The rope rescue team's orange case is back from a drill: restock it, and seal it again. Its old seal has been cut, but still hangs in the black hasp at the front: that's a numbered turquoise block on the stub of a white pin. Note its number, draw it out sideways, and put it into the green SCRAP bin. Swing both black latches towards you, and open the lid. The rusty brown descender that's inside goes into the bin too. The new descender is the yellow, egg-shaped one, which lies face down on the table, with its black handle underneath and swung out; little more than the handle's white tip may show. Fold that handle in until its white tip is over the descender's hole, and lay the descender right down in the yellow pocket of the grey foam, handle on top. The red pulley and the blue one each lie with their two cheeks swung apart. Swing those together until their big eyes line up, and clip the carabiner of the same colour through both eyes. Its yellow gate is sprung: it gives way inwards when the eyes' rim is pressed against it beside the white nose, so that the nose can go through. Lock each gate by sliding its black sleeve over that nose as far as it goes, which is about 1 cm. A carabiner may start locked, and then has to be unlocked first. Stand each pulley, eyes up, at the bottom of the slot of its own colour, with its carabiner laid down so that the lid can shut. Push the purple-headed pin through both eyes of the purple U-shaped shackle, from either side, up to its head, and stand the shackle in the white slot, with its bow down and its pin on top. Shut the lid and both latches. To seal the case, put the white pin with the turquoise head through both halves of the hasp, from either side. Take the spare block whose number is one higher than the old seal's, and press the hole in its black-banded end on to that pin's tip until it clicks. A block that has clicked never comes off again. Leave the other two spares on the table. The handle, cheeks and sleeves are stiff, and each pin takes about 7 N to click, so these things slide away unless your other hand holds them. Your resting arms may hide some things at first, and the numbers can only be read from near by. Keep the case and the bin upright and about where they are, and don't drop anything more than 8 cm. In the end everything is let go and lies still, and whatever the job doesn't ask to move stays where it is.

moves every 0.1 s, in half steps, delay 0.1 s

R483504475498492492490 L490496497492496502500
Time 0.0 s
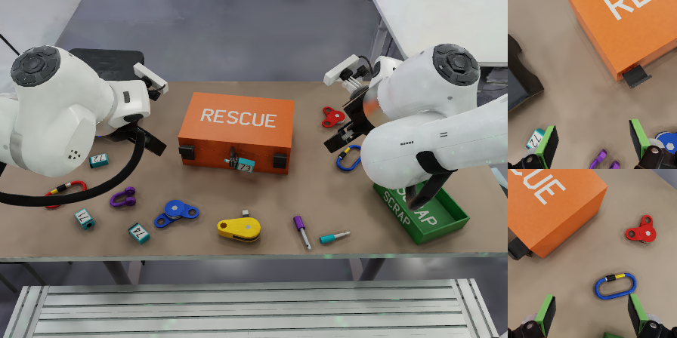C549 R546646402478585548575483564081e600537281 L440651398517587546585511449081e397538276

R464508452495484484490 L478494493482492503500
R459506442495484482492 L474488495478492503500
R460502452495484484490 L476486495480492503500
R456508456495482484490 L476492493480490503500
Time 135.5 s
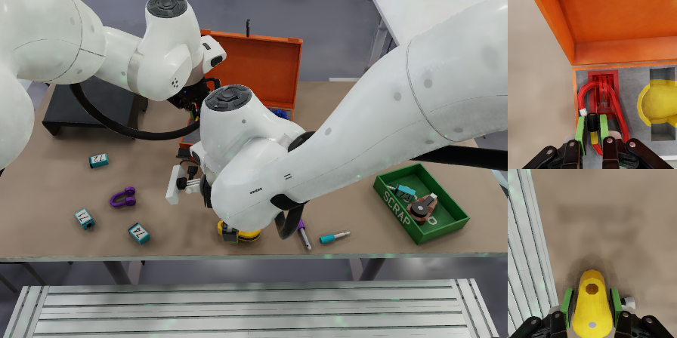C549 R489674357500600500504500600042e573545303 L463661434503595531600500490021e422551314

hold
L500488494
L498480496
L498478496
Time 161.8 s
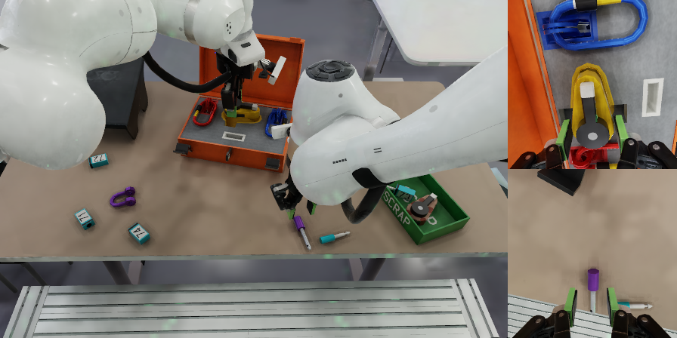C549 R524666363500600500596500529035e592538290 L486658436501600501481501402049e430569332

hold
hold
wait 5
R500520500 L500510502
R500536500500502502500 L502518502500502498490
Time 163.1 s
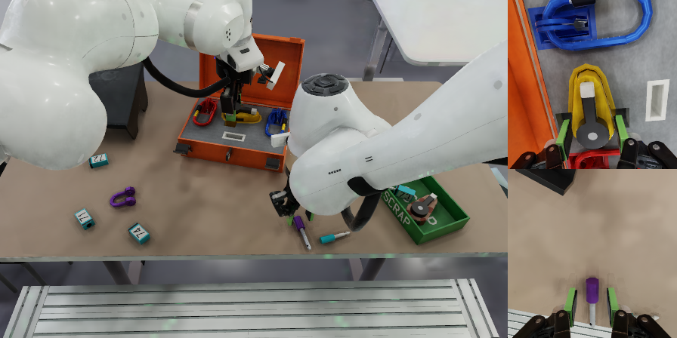C549 R524673364500600500596500528035e590538294 L486661436501600501480501402049e430569332

R500520500 L502514502
R500508500 L502506500
R502504500 L502508500
R500504500 L502512502
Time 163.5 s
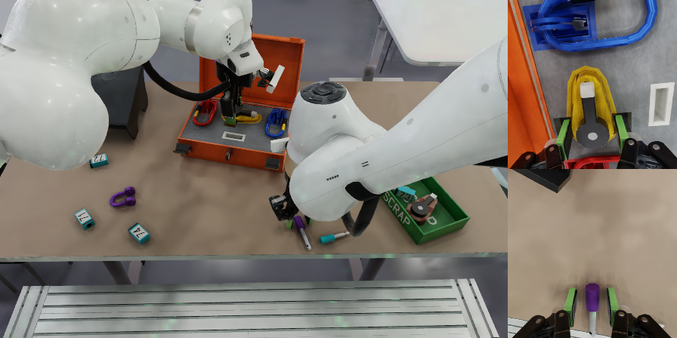C549 R523676364500600500596500528035e588539297 L486664436501600501480501402049e430570333

R500506500 L502516502
R500508500 L502516502
R500504500 L502508502
L502502502
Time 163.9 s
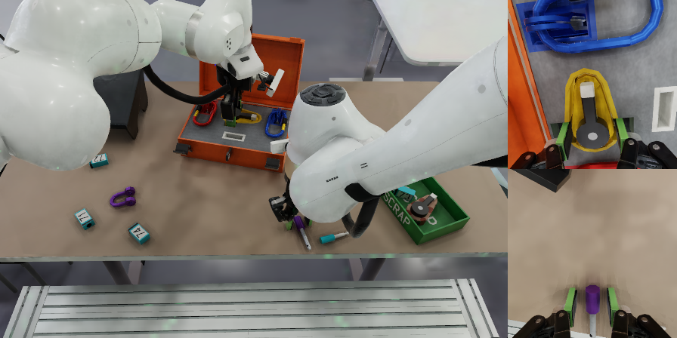C549 R523677364500600500596500528035e588539297 L486666437501600501480501402049e430571333

R502500500500500500466
R502500500500500500466
R502500500500500500469
R500500500500500500477
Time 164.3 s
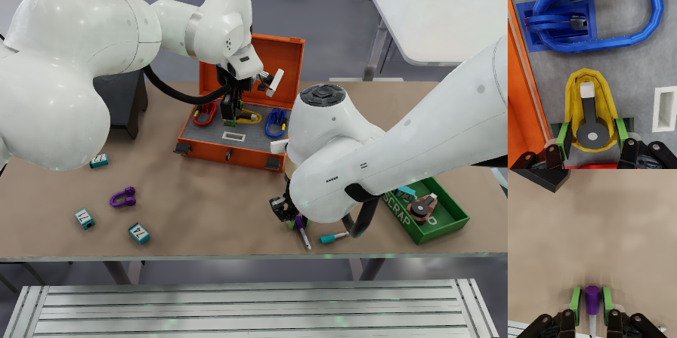C549 R523677364500600500596500528017e588539298 L486666437501600501480501402049e430571333

R502500498500500500483
R502500498500500500484
R502500498500500500484
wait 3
L500502500500500500514
L500502500500500500511
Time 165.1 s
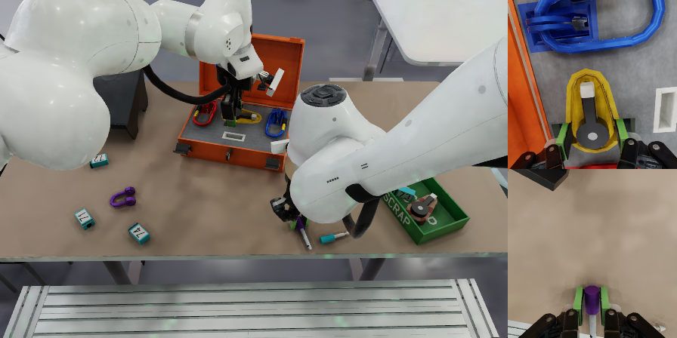C549 R524677364500600500596500528017e588539297 L486666437501600501480501402049e430571333

L500502500500500500511
L500500500500500500505
hold
hold
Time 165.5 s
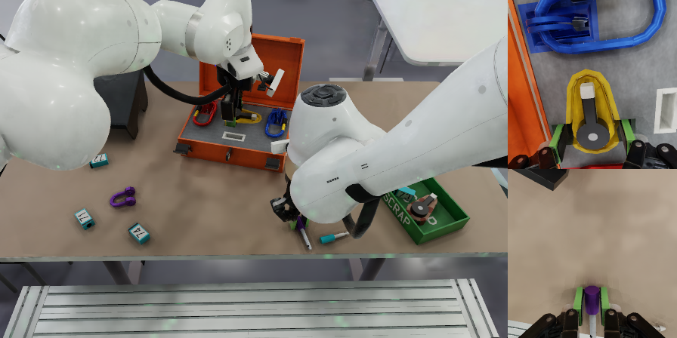C549 R524677364500600500596500528017e588539297 L486666437502600501480501402060e430570333

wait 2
L500472498
L500442498
L479438479
L458460460
L446480451
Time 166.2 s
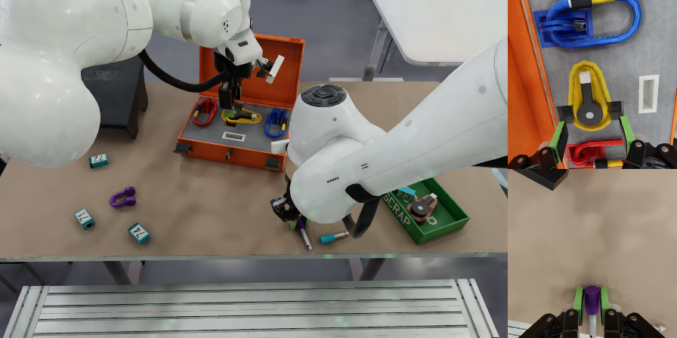C549 R524677364500600500596500528017e588539297 L482656433502600500480500402060e427565329

L448482453502496500500
L448486451502490500500
L447494449502488500500
L466498468502494502500
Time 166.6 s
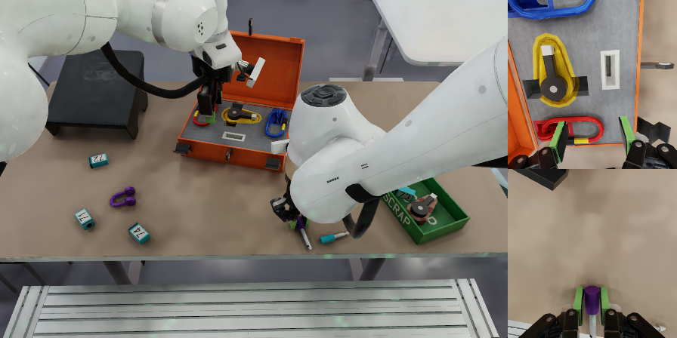C549 R524677364500600500596500528017e588539297 L472653423502600500486501401060e421555320

L466496468500492502500
L460498464500488502500
L443498447500486500500
L464494466502492500500
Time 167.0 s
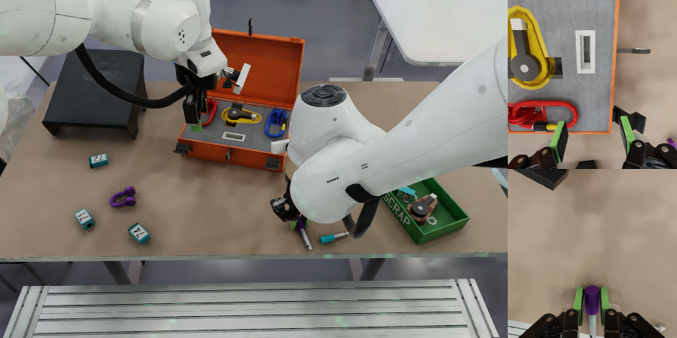C549 R524677364500600500596500528017e588539297 L464652415501600500493500400060e416549313

L466502468502492500500
L462508464502488502500
L443504449502486500500
L462496466502490500500
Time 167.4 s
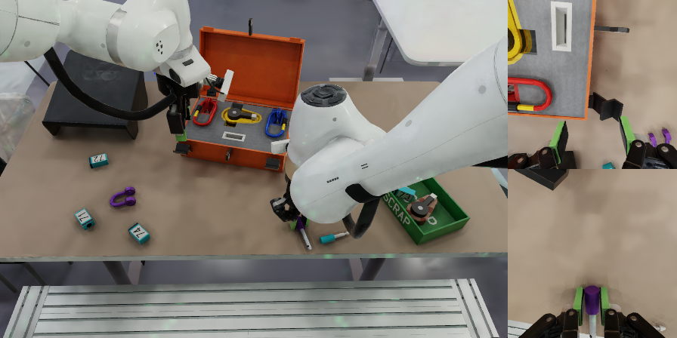C549 R524677364500600500596500528017e588539297 L455653407501600500501500400060e411545306

L466502470500490500495
L462510464500488502495
L445510447500486502500
L464500466502492500500
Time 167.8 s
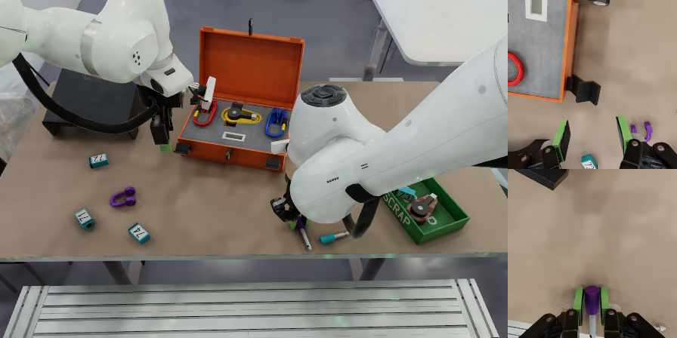C549 R524677364500600500596500528017e588539297 L448654401501600500509499400055e406542299

L468506468502492500500
L462514466502488502500
L443516449502486502500
L464506468502492500500
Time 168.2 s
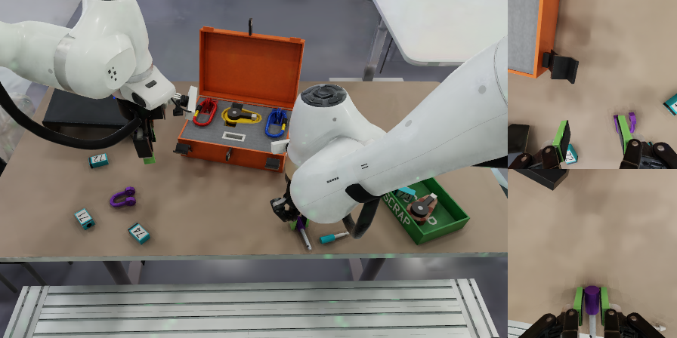C549 R524677364500600500596500528017e588539297 L439656392500600500518500402055e401540291

L470512470500492500500
L464522466500490500500
L450524455502490500500
L466512468502494500500
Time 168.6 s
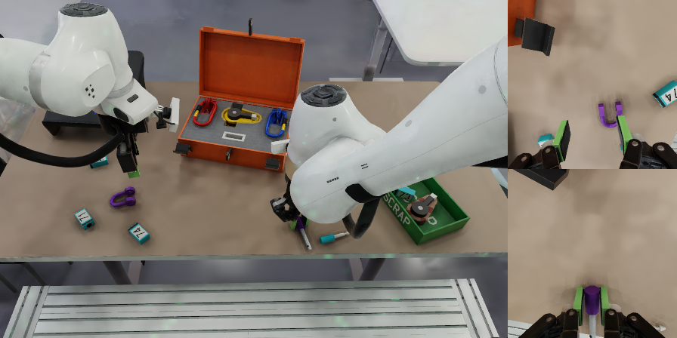C549 R524677364500600500596500528017e588539297 L431659384501600500524500403055e397539285

L479516477
L483524485
L479526485
L483518487
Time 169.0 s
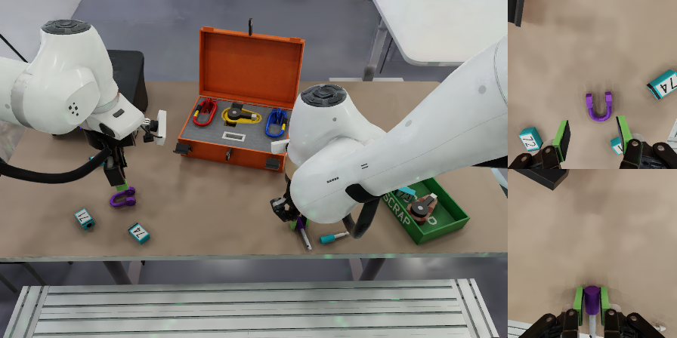C549 R524677364500600500596500528017e588539297 L427663380500600500525500403055e395538282

L489510489
L490510491
L488510493
L490510493
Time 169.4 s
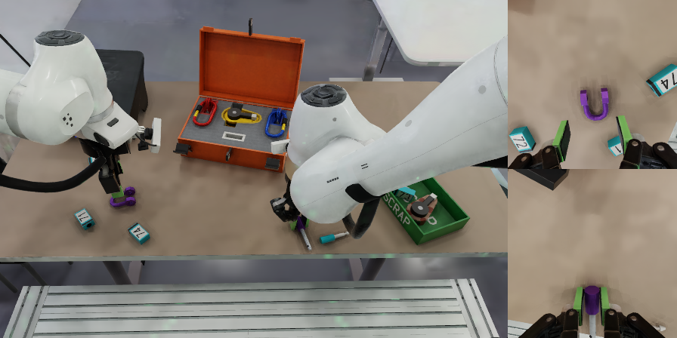C549 R524677364500600500596500528017e588539297 L425665378500600500525500403055e395538281

L490508491
L490508491
L492504496
L496502500
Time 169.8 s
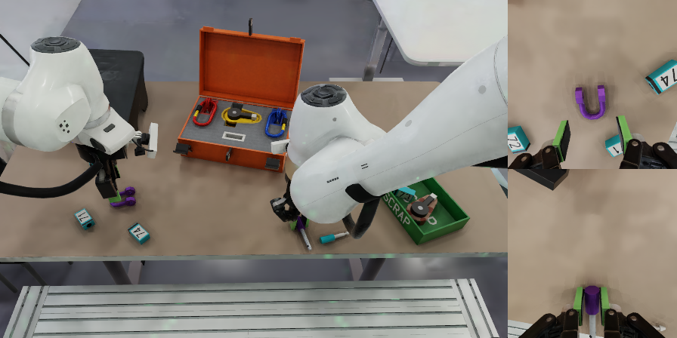C549 R524677364500600500596500528017e588539297 L423667377501600500525500403055e394538281

hold
hold
L500516500
L500530502
L500536502
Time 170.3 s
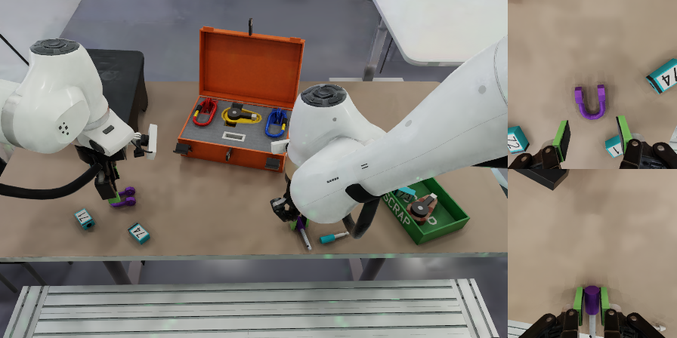C549 R524677364500600500596500528017e588539297 L423670377500600500525500403055e395538282

L500528502
L500518500
L500516500
L502516502
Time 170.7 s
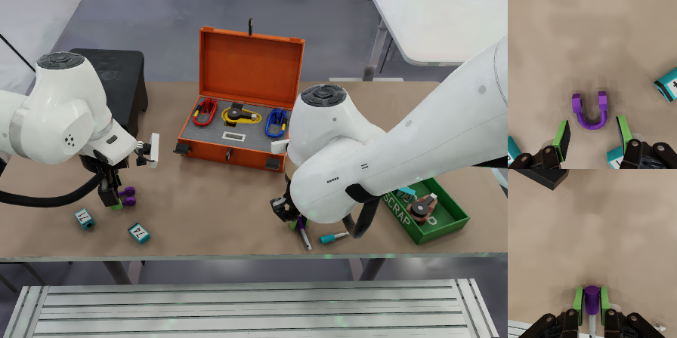C549 R524677364500600500596500528017e588539297 L423674377500600500525500403055e396539286

L502514500
L502514500
L500514500
L502510500
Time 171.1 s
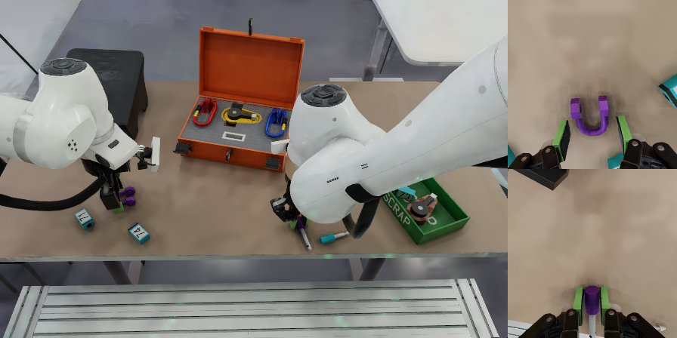C549 R524677364500600500596500528017e588539297 L423677377500600500525500403055e397539288

L502504500
L502500500502500500460
L500500500502500500460
L500500500502500500460
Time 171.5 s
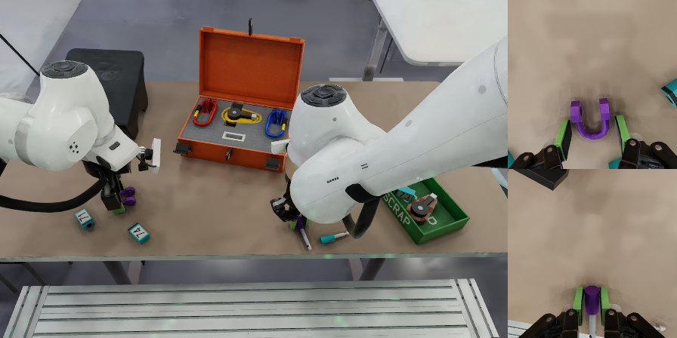C549 R524677364500600500596500528017e588539297 L423678377500600501525501403043e398539288

L500498500500500500460
L500500500500500500461
L500500500500500500461
L500500500500500500461
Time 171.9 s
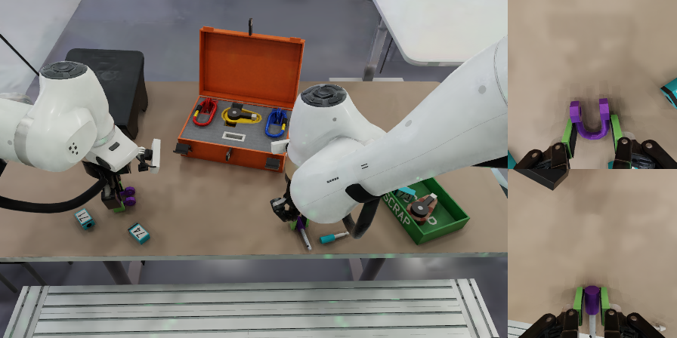C549 R524677364500600500596500528017e589539297 L423677377500600501525501403039e397539287

R511476517 L516474503500500494490
R522452533 L530450504501502486490
R535450550 L548446503501504478490
R537468550 L550466503499506476490
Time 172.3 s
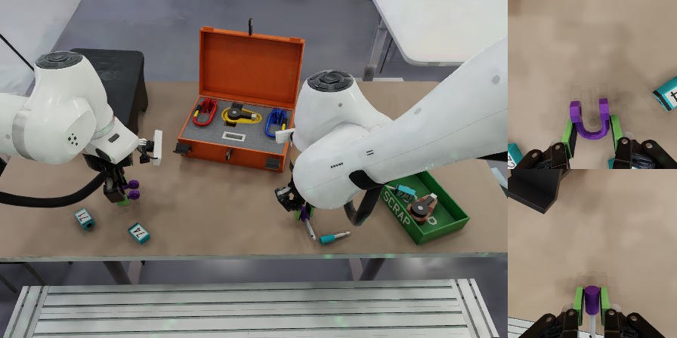C549 R528670370500600500596500528017e590539296 L428669378509600502524500403039e396539285

R537484554 L556482505499506476490
R524488537 L538488506501502484490
R520482537500504504490 L536482506501502484490
R522478545500506506490 L544478504501504480490
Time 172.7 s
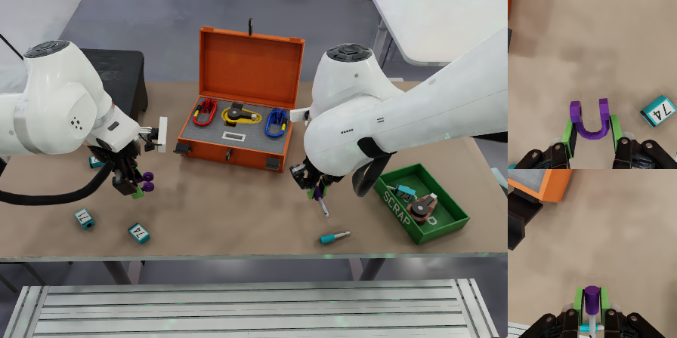C549 R533667378499600500596501527017e592538296 L436667379520598501521497402039e394538283

R533470564500508508490 L558470507503506474490
R520482539498504504490 L536482504501504484490
R506482536498504504490 L534484504501502484490
R505476548500506506490 L546478506501504480490
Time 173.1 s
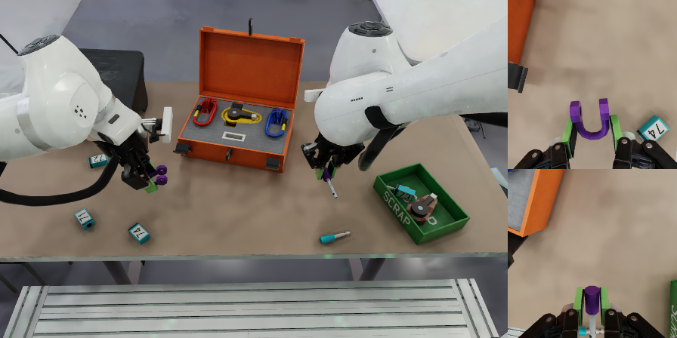C549 R538663388495600500597505523017e593539298 L445662380533594502518496402039e394538283

R517464567500508508490 L560472507503506474490
R512480541498504506490 L536482506501504482490
R494478536498504506490 L534484506501502484490
R482468545498506506490 L546478506503504480490
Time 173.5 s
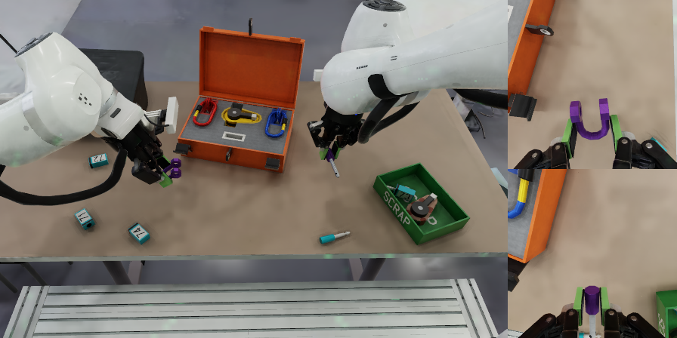C549 R540657398490600500598510518017e593539302 L454658381546589502515495401039e393539284

R485456561498506508490 L560472507503504474490
R492476538 L534486506503502484490
R477478527498504504490 L532484508503502484490
R458470528498506506490 L546476506503504480490
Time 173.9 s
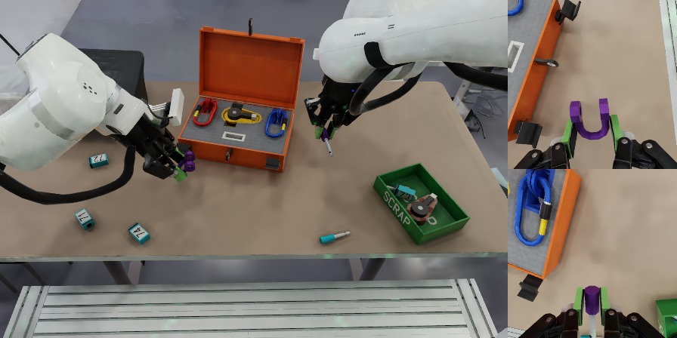C549 R537651407486599499598514514017e591541307 L463654382558582503512495401039e394539285

R448456541498508508490 L560470507503504474490
R473476527498506504490 L536484508503502484490
R465482516498504504490 L536484508503502484490
R447476513498506506490 L544478508503504478490
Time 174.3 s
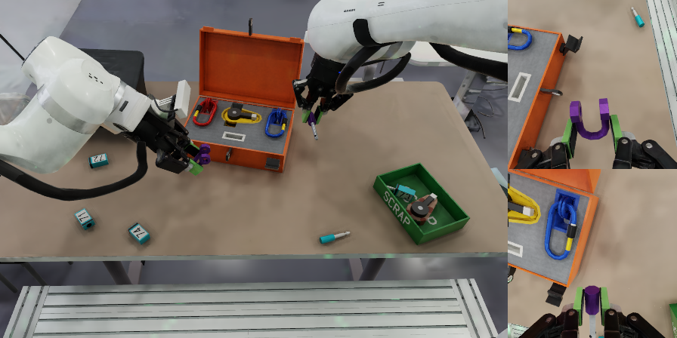C549 R529645413481598499598519509017e589543311 L472649383568573503509495401039e396539287

R431466520498508508490 L558472511505504474490
R459480514498504504490 L536486508503502484490
R460484508498504504490 L536482506503500484490
R448478505498506506490 L544474506505502478490
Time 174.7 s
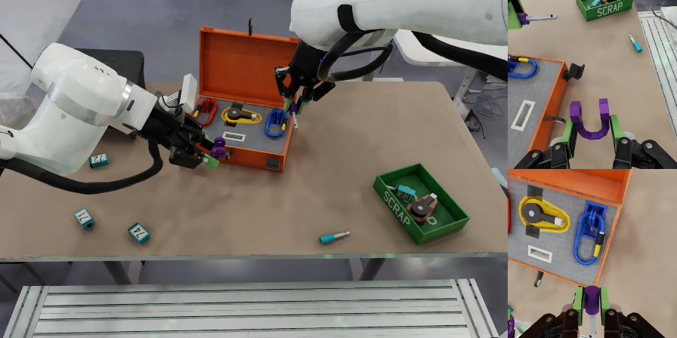C549 R518640416477597499597523505017e587544315 L481645384578563503507496400039e398539290

R428472506498506506490 L556472509505502474490
R456484506 L538486508503502486490
R458486506 L536482510505502484490
R454484504 L540476508505502480490
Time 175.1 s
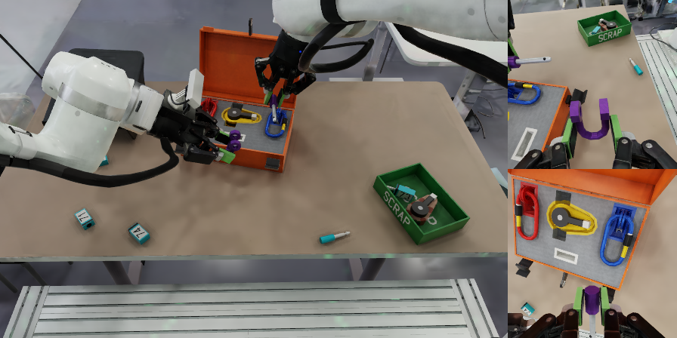C549 R507636417474597499597526502017e584546317 L490640385585552503504498400039e401540292

R444480499 L544478506505502480490
R460488502 L534486508503500486490
R478492503 L522484507503500490490
R486494491 L508494502
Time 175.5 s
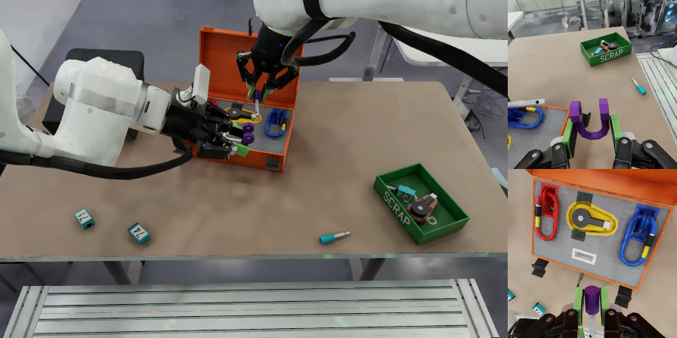C549 R498633417474597498597526502017e581548319 L497637386590543503503500400039e403540294

R491496482
R495496480
R497496484
R497498486
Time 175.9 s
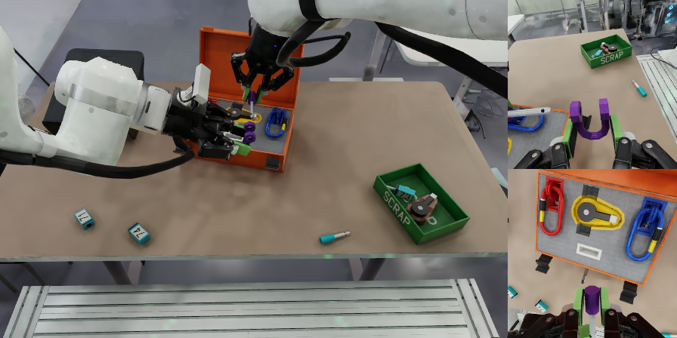C549 R496632414474597498597526502017e581547318 L497637386590542503503500400039e403540294

R497498486
R497496486
R499496488
R500498494
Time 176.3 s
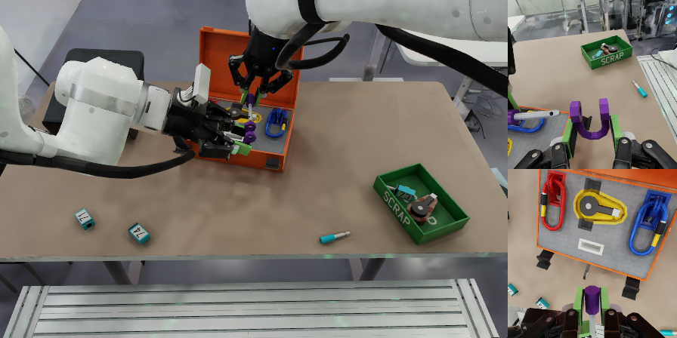C549 R495632411475597498597526502017e581547317 L497637386591542503503501400039e403540294

R500500496
hold
hold
hold
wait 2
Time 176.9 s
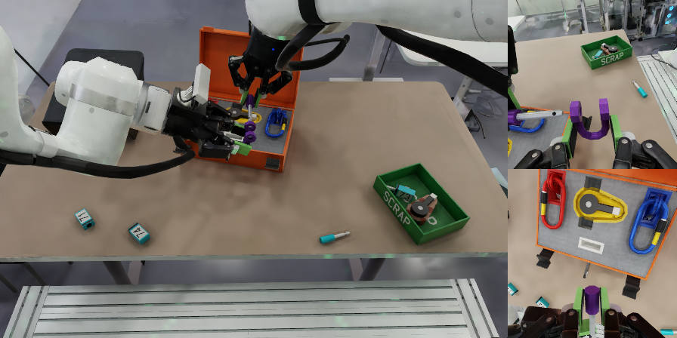C549 R495632411475597498597526502017e582546316 L497637386591542503503501400039e403540294

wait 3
R500500496
R498500492
R499500488
R501500486
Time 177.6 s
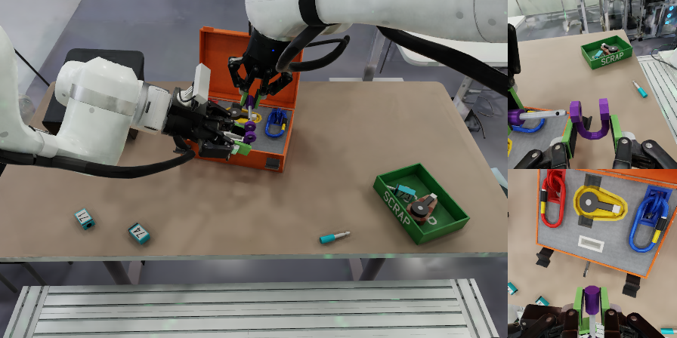C549 R495632409475597498597525502017e582546315 L497637386591542503503501400039e403540294

R501500490
R501500490
R499500488
R501500488
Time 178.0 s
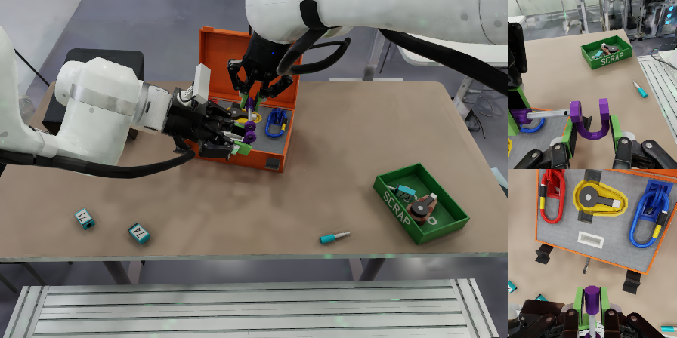C549 R495632407475597499597525502017e582545314 L497637386591542503503501400039e403540294

R498498492
R498500498
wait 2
R501500486
R501502472
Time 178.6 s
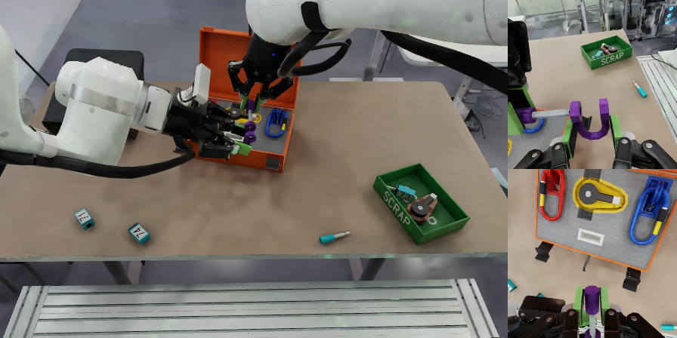C549 R495631406475597499597525502017e583544312 L497637386591542503503501400039e403540294

R502500462
R498500460 L498500506
R501500484
R503502490 L502502496
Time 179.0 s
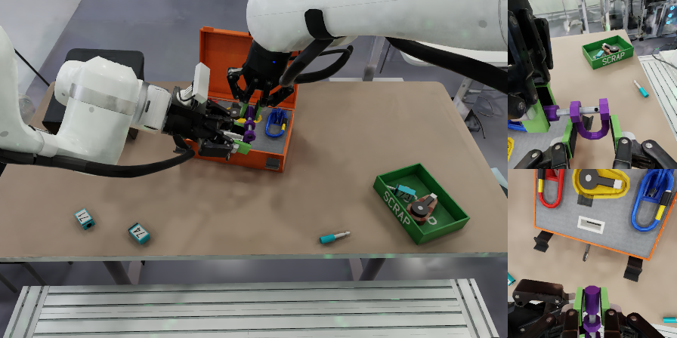C549 R495631400475597499597525502017e585543308 L497636386591542504504501400039e403540294

R501500488
R501500484
R501500484
R499500480
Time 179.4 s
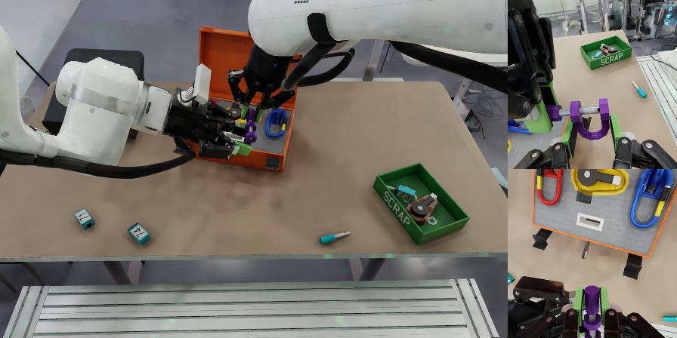C549 R496632398475597499597525502017e585542307 L497637385591542503503500400039e403540294

R499500476 L498498504
R499500480
R502500494
hold
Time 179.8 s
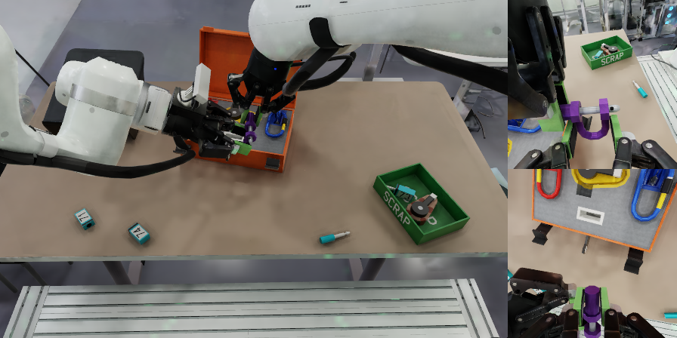C549 R496631395475597499597525502017e586541305 L497637386591542503503501400039e403540294

hold
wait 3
L500500502500500500514
L500500502500500500514
L500500502500500500514
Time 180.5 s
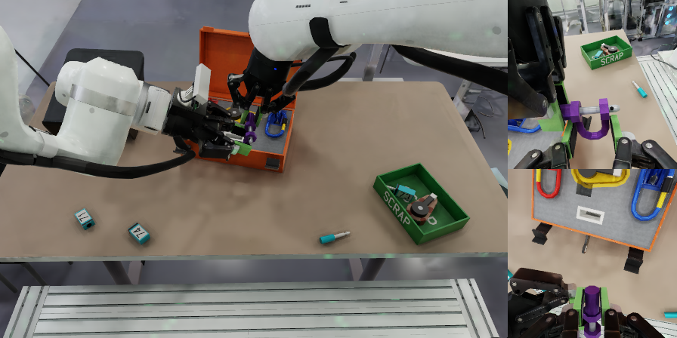C549 R496632395475597498597525502017e586541305 L497637386591542503504501400045e403540294

L502500500500500500508
R498498504 L502504496
R500498504 L502504496
hold
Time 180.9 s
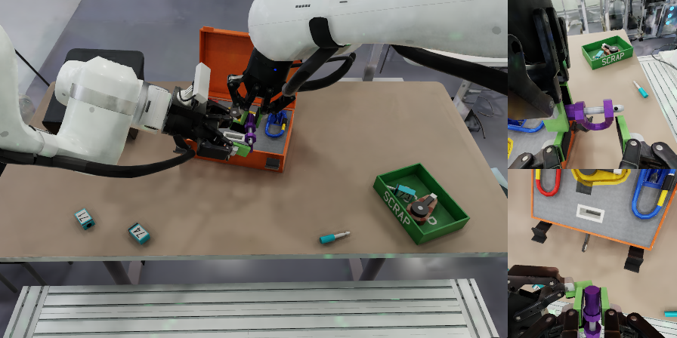C549 R496632395475597498597525502017e586541305 L497637386591542504504501400053e403540294

hold
L474488499
L446478497
R496506508502490498490 L422480492
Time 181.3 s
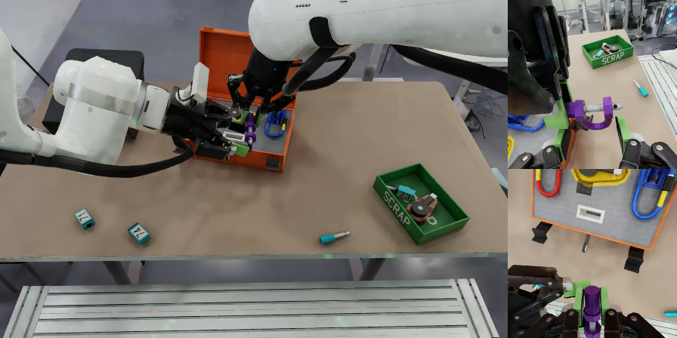C549 R496631395475597498597525502017e585542306 L492635387591542504504501400053e401540292

R489510513504480496490 L425494488500502502500
R483512517506478496490 L430506490500504506500
R483510517506476494490 L430500492499506514500
R487510515506476494490 L426498492501508520500
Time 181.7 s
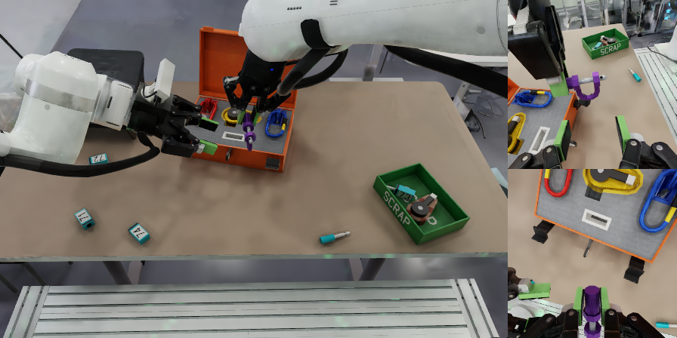C549 R494633398477597499596523517017e584543308 L479635386589545503503502400053e394539288

R487512515504476494490 L426498490501510522500
R487512517504476496490 L426502490501510522500
R487510517504476496490 L424502492501510524500
R485508515504476494490 L426498492501510522500
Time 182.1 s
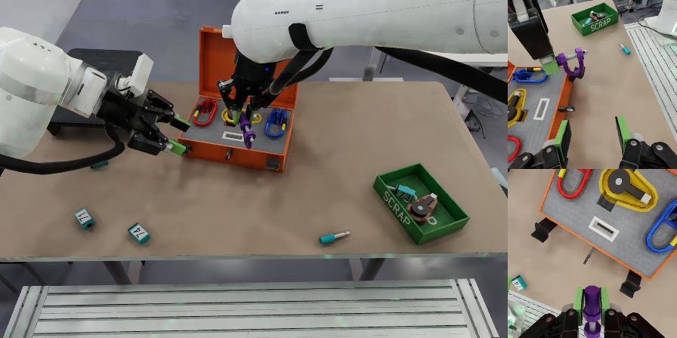C549 R491636401481598499591518537017e581545313 L462635384580560498495503400053e389539283

R485512515504476494490 L428500490499510522500
R485510515504476494490 L426502492499510522500
R487510517504476496490 L426500494501510524500
R487510517504476496490 L426498492501510524500
